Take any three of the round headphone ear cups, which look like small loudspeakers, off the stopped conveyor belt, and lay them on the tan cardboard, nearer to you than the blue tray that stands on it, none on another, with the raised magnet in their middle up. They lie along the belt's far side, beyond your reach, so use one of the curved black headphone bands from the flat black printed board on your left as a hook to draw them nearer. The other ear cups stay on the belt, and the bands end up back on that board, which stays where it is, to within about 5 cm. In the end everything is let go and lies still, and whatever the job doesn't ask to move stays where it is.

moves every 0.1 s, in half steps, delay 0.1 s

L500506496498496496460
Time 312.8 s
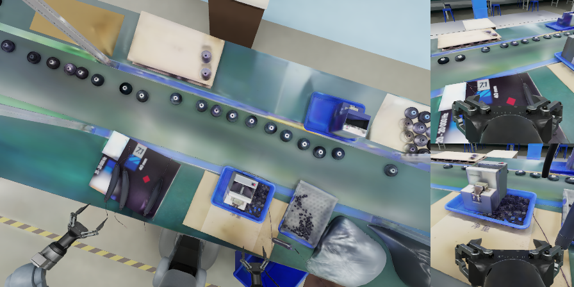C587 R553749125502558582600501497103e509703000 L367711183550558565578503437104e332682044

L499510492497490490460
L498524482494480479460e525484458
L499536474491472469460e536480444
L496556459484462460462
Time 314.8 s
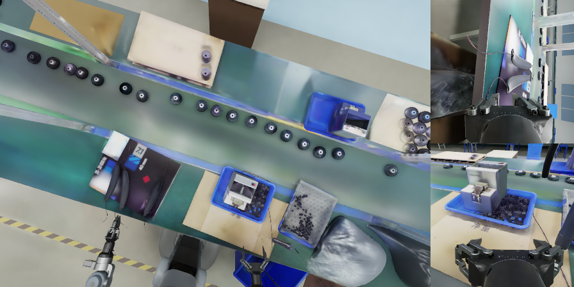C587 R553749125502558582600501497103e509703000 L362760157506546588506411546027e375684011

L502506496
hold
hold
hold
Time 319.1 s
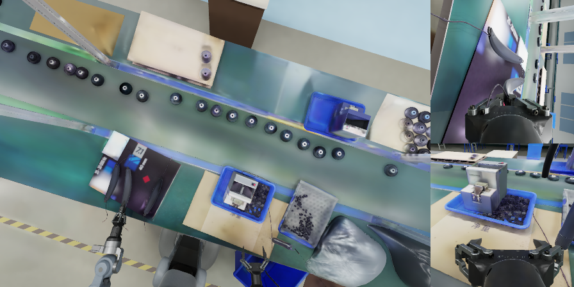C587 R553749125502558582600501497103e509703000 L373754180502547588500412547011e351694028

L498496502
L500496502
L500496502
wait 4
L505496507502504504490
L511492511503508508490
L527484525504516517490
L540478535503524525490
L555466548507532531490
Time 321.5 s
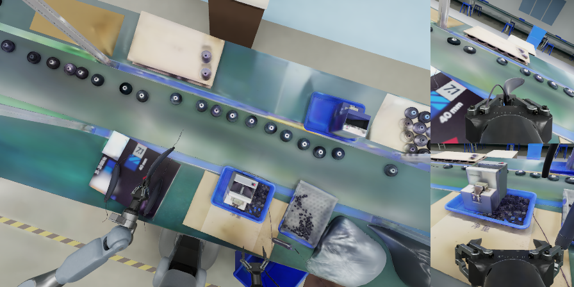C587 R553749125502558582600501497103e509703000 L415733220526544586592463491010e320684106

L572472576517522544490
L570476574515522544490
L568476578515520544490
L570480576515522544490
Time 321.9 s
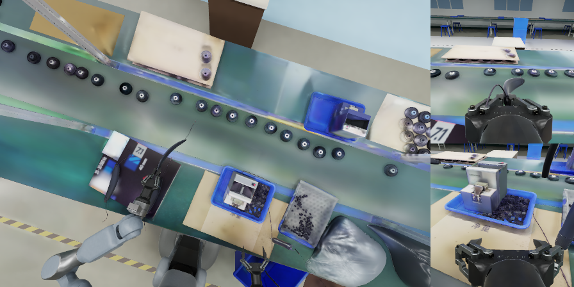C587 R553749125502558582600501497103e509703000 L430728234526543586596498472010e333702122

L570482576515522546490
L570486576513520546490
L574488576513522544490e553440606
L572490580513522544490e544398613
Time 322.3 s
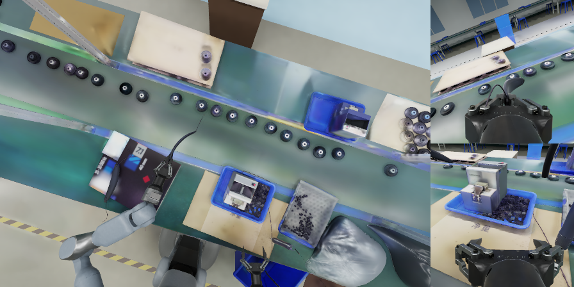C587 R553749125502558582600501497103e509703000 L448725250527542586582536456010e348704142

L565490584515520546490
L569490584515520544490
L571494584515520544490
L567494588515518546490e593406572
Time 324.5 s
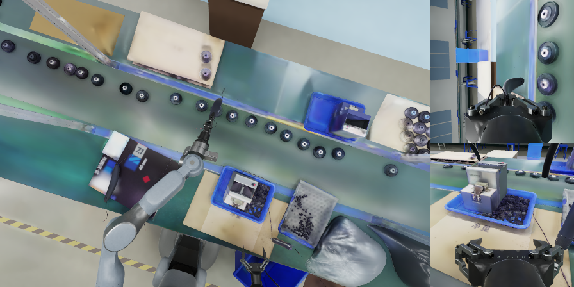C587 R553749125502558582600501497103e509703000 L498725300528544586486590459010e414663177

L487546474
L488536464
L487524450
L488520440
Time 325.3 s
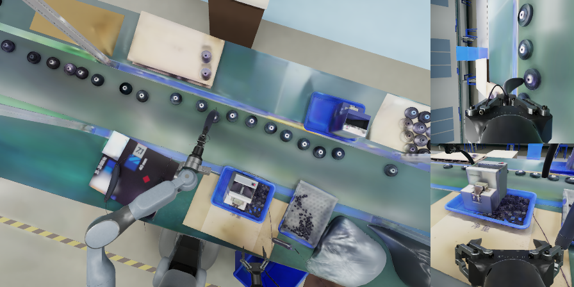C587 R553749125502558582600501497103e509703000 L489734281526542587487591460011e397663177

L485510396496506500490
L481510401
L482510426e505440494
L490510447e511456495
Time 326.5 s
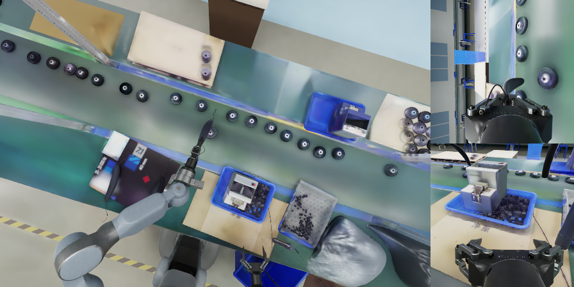C587 R553749125502558582600501497103e509703000 L484724269530545584486589457010e397635174

L457490632e527526509
L458490630
L462490613
L468490595
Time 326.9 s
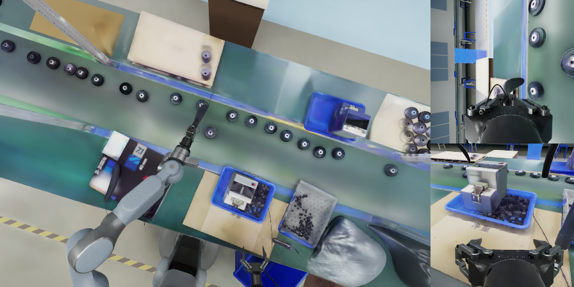C587 R553749125502558582600501497103e509703000 L477723295530545584486589458010e402640175

L479490564
L483492542e501532506
L492496519e496520504
L495500508
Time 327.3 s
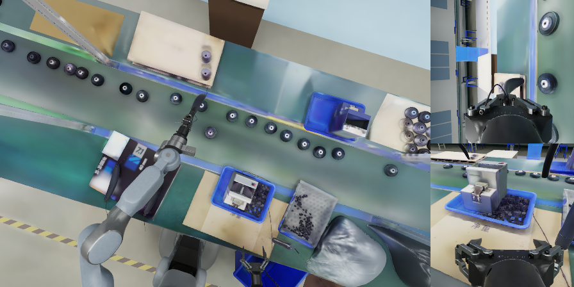C587 R553749125502558582600501497103e509703000 L474722306529544585485590459010e405647176

hold
hold
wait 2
L500510500
L502522500500498500490
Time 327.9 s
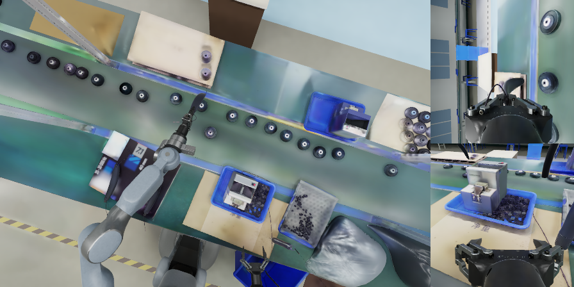C587 R553749125502558582600501497103e509703000 L473722307529544585486590458010e405648177

L504540498
L506550499502496500490
L497546488
L495534473e476518501
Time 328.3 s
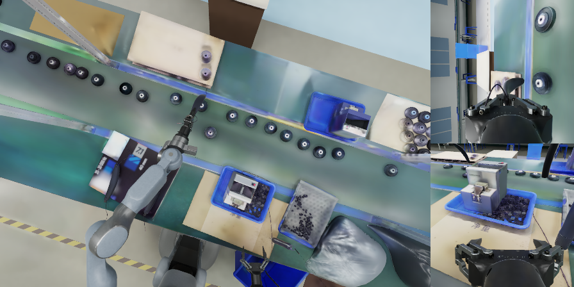C587 R553749125502558582600501497103e509703000 L474729307527543586487590459010e407652177

L490522465e460504502
L489522457
L490516441
L486510428
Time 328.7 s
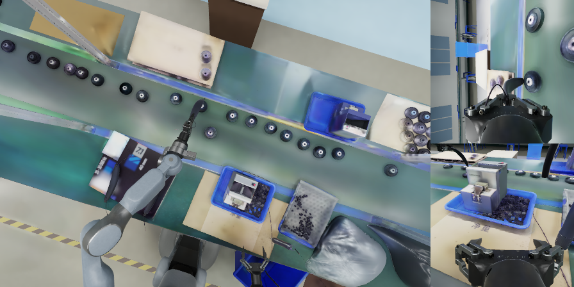C587 R553749125502558582600501497103e509703000 L471734301526543587487590459010e401654177

L485510416
L486508410
L484506408
L482504407
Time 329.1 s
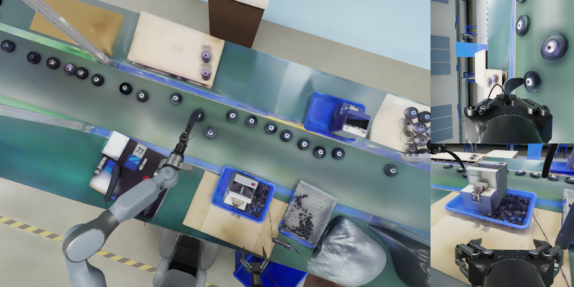C587 R553749125502558582600501497103e509703000 L466735284526542587488591460010e389648175

L481504411
L483504416
L489506438
L495506457
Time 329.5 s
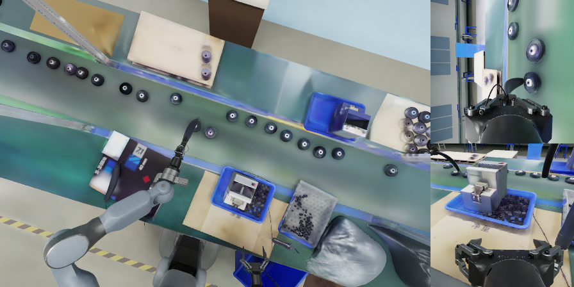C587 R553749125502558582600501497103e509703000 L462735269526542587487591459010e380645173

L500492484
L502478500e519460496
L501450524e523442492
L501424542
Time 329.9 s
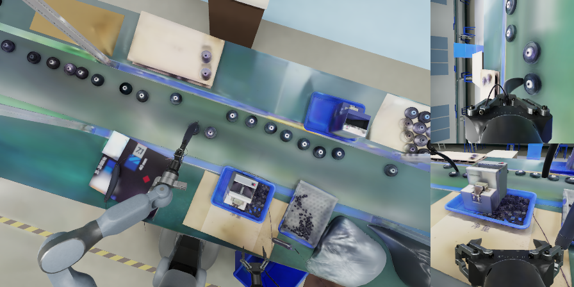C587 R553749125502558582600501497103e509703000 L462733266527544586487590458010e379641172

L474436574
L454462594
L425484615502500502490
L416486628
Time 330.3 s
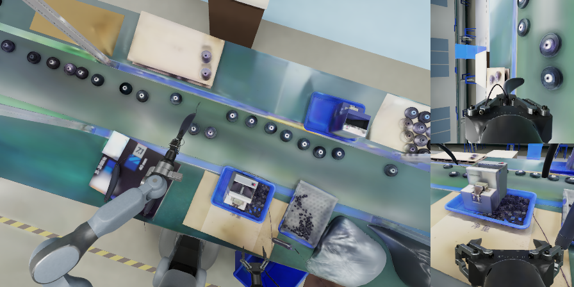C587 R553749125502558582600501497103e509703000 L458724280529544585487590458010e380635171

L405492633
L409490633
L421488616502500502490e508560515
L429488601e510564515
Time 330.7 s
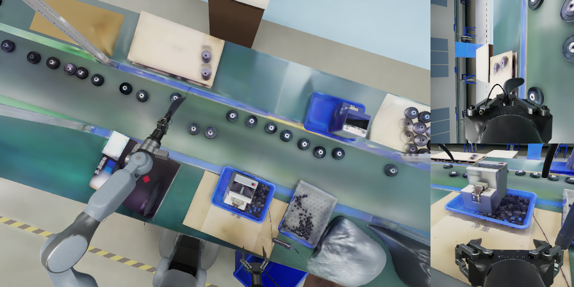C587 R553749125502558582600501497103e509703000 L442723304530545584485589458010e382642173

L446490573
L467490547
L490492521
L495494508
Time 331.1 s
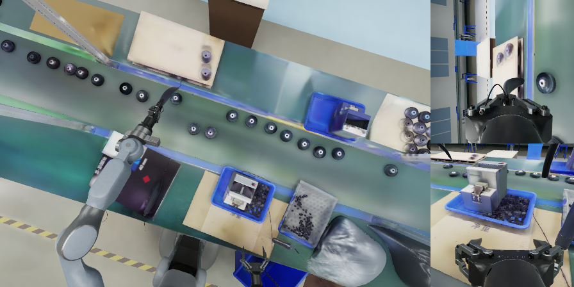C587 R553749125502558582600501497103e509703000 L434722316529544585485590458010e384650175

hold
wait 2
L504512502
L506526505500498498490
L506546501
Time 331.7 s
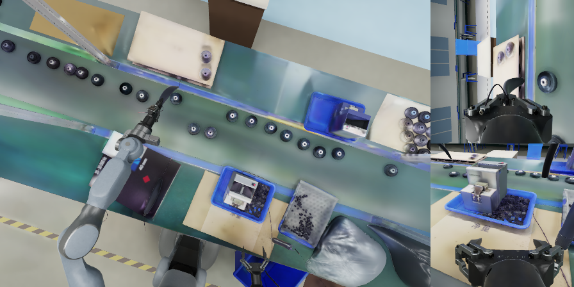C587 R553749125502558582600501497103e509703000 L433722318529544585486590459010e385651175

L504554498502498498490
L496546483
L491534469
L485522454
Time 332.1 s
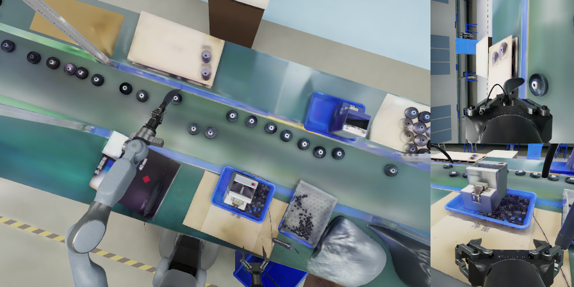C587 R553749125502558582600501497103e509703000 L434733315528543586487590459010e385656175

L484520444
L482514426e424478476
L480512409e413478466
L481512399
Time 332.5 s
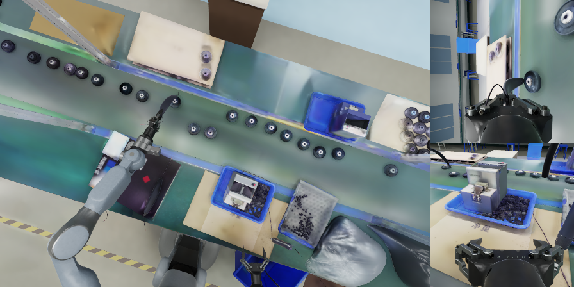C587 R553749125502558582600501497103e509703000 L429734306527542587487591460010e376652173

L487512396
L485512400
L482512404e425500454
L488512424e442508463
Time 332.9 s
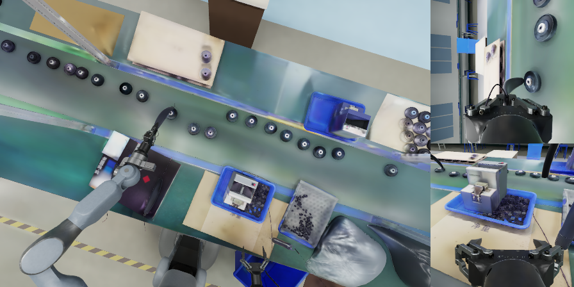C587 R553749125502558582600501497103e509703000 L423734286527542587487591460010e359647164

L496512447
L505498476
L502484498
L504456517
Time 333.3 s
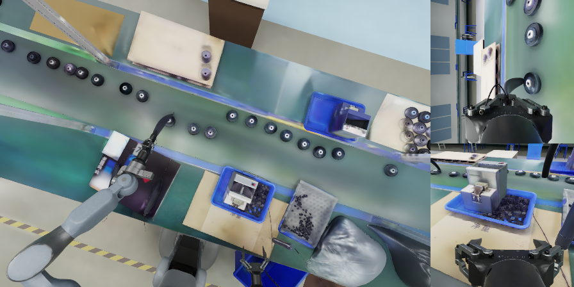C587 R553749125502558582600501497103e509703000 L422734278528543586487590459010e351647159

L505436527
L505440525
L506458519e494498495
L501484506e494506497
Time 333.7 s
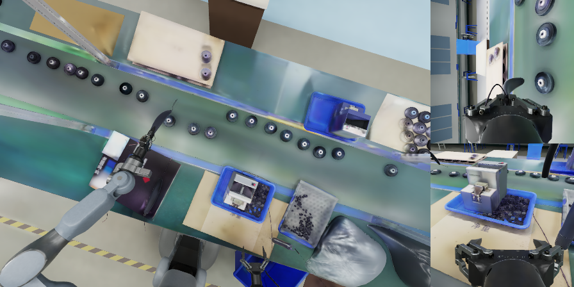C587 R553749125502558582600501497103e509703000 L423725281528543586487590459010e352644159

L496494504
L496502502
hold
hold
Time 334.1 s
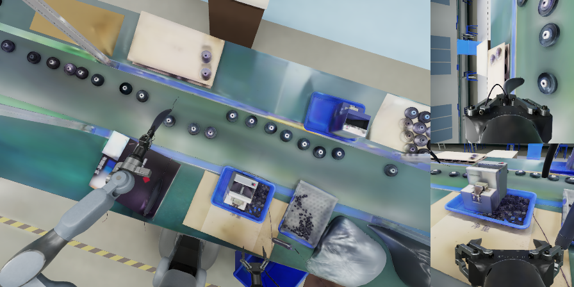C587 R553749125502558582600501497103e509703000 L424723282528543586487590459010e350644158

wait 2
L495502491496496496490
L492500485495494491490
L487496468494488477490
L484492458492482465490
L477498437487478454490
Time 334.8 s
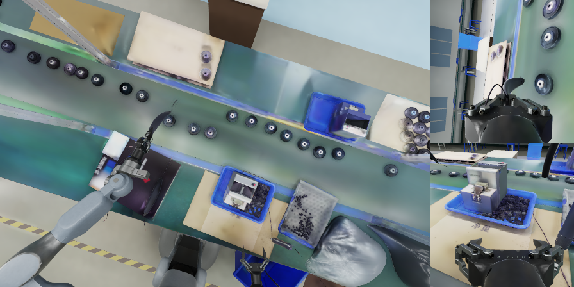C587 R553749125502558582600501497103e509703000 L420723278527543586501589455010e346646154

L476494427486476448490
L472496423484474446490
L476494423484474444490e440546427
L474494423486474444490e444544423
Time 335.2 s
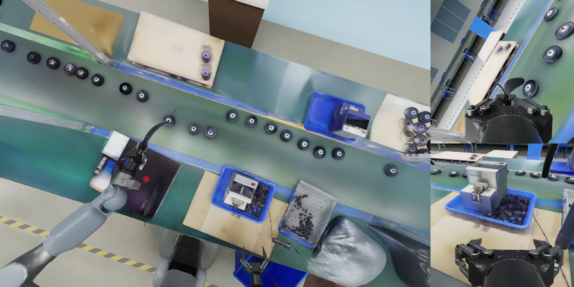C587 R553749125502558582600501497103e509703000 L413723264526543586542575450010e333653142

L472498421484472444490
L474500423486472444490
L476500425488472444490
L472510425488468444490
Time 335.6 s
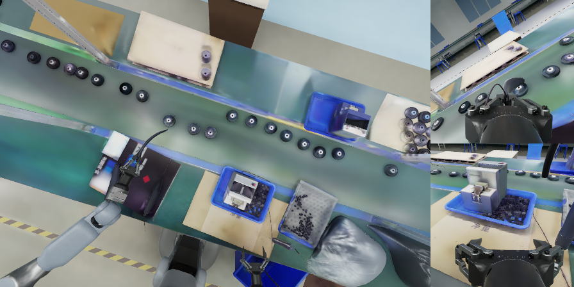C587 R553749125502558582600501497103e509703000 L406723249525542587578544457010e324659126

L472512427490468447490
L474520425490468447490
L470526426490466447490
L472528427492466447490
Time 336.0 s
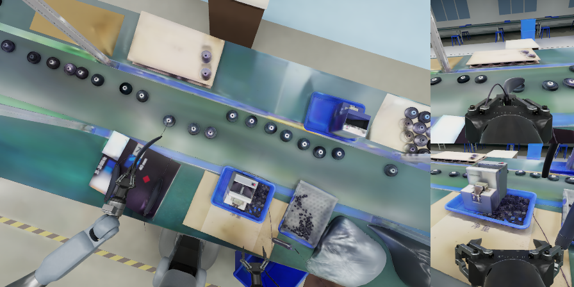C587 R553749125502558582600501497103e509703000 L399725236520540590596510474010e319661115

L472530427492466447490
L472532425490466449490
L470528426490464449490e495482471
L472526427490464447490e495478473
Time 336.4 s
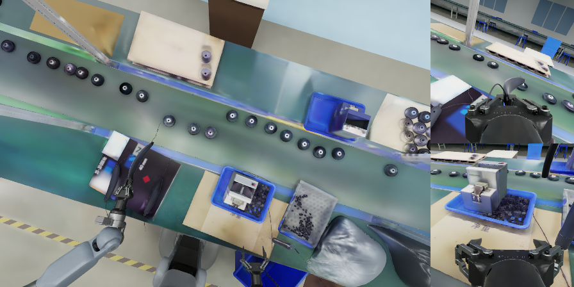C587 R553749125502558582600501497103e509703000 L392731222512539591596470500010e317661106

L474528427490466447490
L470528428492468447490
L468530426492468447490
L466534426493468449490
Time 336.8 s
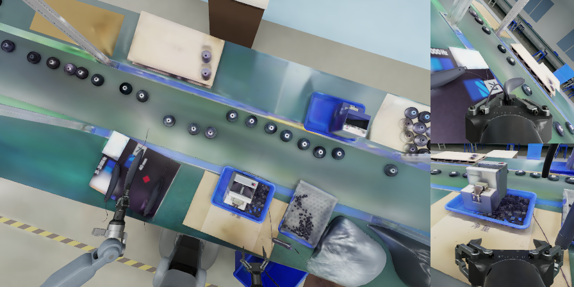C587 R553749125502558582600501497103e509703000 L384738205503543590569434529010e316659096

L470530428496470447490e507550366
L470536426496472447490
L464538426497472449490
L465546430497474453490e550536353
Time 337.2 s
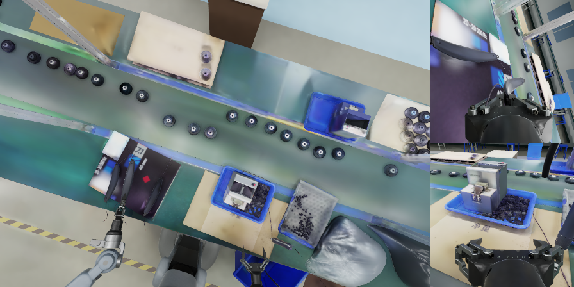C587 R553749125502558582600501497103e509703000 L378745192501546589536417542010e318666073

L465550436497476457490e559534366
L474556459497484472490
L484564480499492488490
L494552495
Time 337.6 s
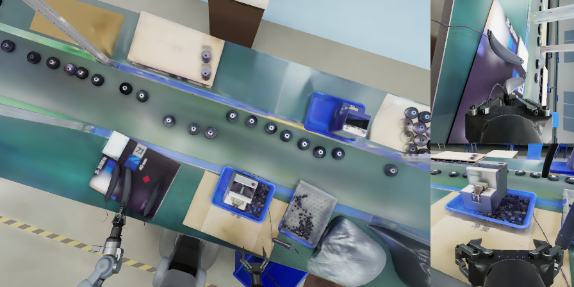C587 R553749125502558582600501497103e509703000 L372755179501548588504412548010e327672049

L496540498
L498520502500500500517e511526489
L500516502500500500517e514522485
L498516500500500498515
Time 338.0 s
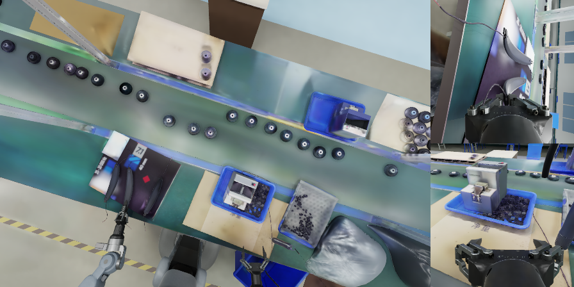C587 R553749125502558582600501497103e509703000 L371763178501548588502412547012e328678048

L500514500500500498505
L498508500
hold
hold
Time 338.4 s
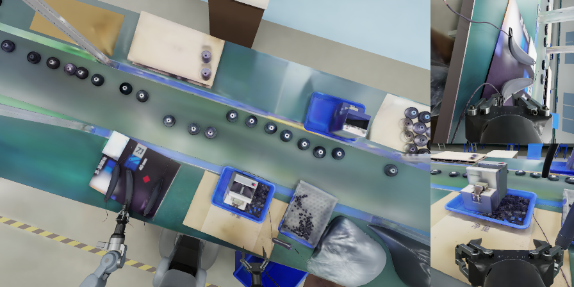C587 R553749125502558582600501497103e509703000 L371766178501548588501412548026e329680047

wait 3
L499496488
L499490476
L501476450
L501464432
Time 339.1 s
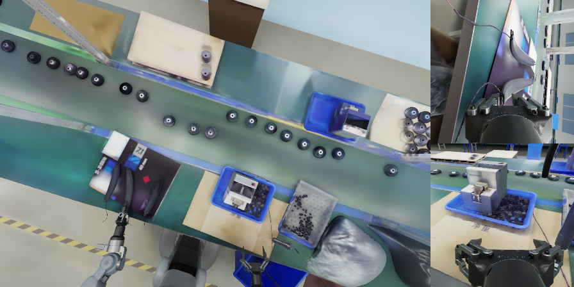C587 R553749125502558582600501497103e509703000 L371764174501547588501412547026e330677045

L501452434499504508500
L502438448498508514500
L508422483497516524540
L513416509494522534540
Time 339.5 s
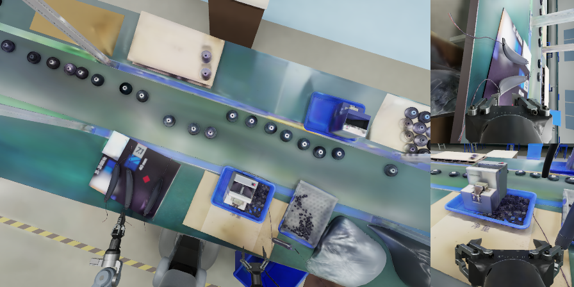C587 R553749125502558582600501497103e509703000 L370754163500548588510413548031e332661039

L531438550498528536540
L544466575500530536540e449514585
L548482596500532536530e440538610
L549484604500532536518
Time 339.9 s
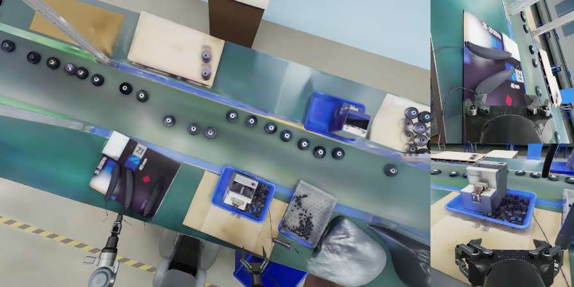C587 R553749125502558582600501497103e509703000 L376745173504552586541421546085e325654052

L547486606502534536506
L547488606502534536500
L543492605502532538500
L543490605502532538500
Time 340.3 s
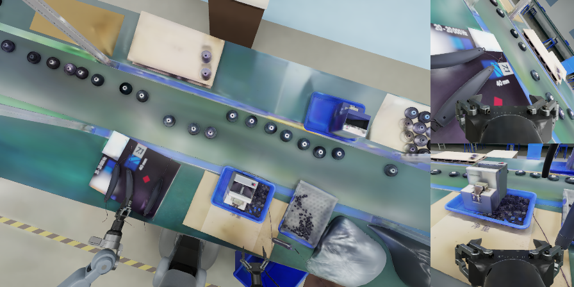C587 R553749125502558582600501497103e509703000 L386743194510554584570436532096e317659080

L543494607500532536500
L542496611502530534500
L542500617503526532500e524500633
L542506617501524532500
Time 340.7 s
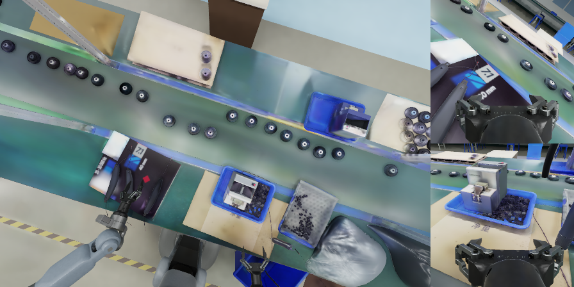C587 R553749125502558582600501497103e509703000 L396743216515557581589457513096e318661107

L544514617501520528500
L541518621501518526500
L543518625501516524500
L542520627502514522500
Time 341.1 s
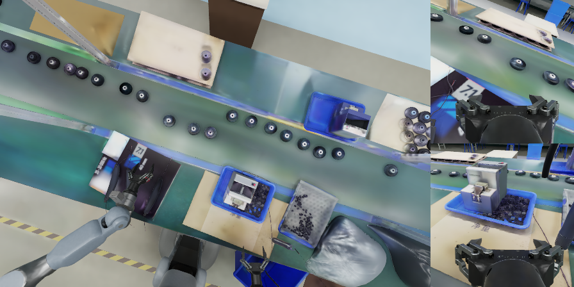C587 R553749125502558582600501497103e509703000 L406746235517560578597474499096e325662130

L544526628502512518500e569536590
L542528629502510516500e574546582
L539538623498510516500
L539534625500510518500
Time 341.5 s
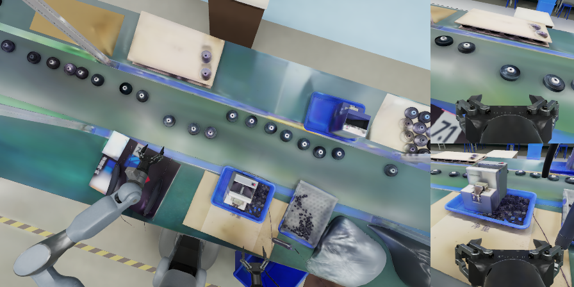C587 R553749125502558582600501497103e509703000 L418753263517563576599489487096e342668152

L530522614502508516500
L524520595500506514500e574536544
L507518563501502510500e550534526
L506512541
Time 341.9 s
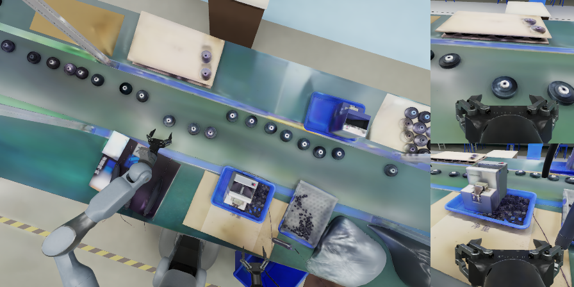C587 R553749125502558582600501497103e509703000 L426757283516564575598499480096e358672164

L500508518
L501502506
hold
hold
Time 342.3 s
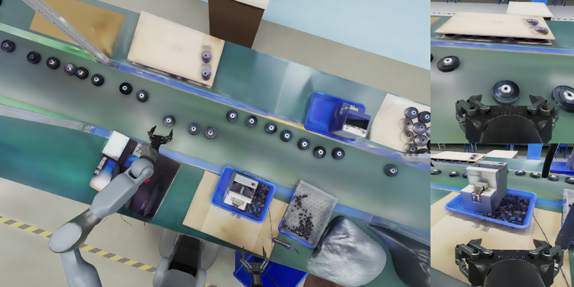C587 R553749125502558582600501497103e509703000 L426758287515564576598500481096e362674166

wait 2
L503508506500502500500
L505516513
L505532527
L506544537
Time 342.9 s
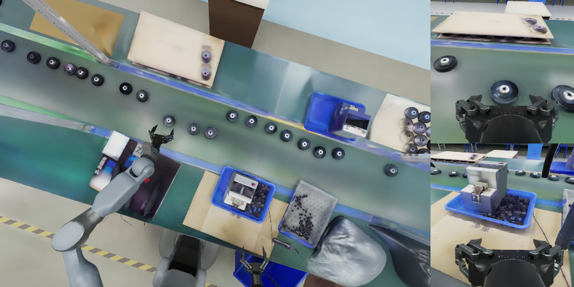C587 R553749125502558582600501497103e509703000 L428760289516564575598500479096e364676167

L501548542498500502500
L495548544
L490534535
L491526523
